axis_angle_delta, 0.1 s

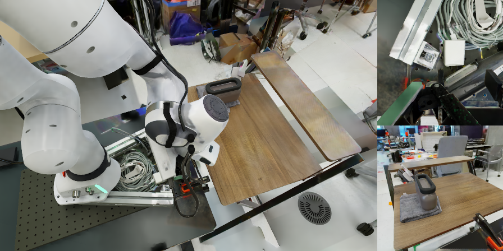R 236 -64 158, -34 13 -93, -10 98 18, 56. Camera 209 -374 833, 17 55 -82, 96 -29 0

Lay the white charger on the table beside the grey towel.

position: -1.5 -0.3 -0.6; rotation: 0.46 -0.87 0.20 2.6; gripper: 5.6
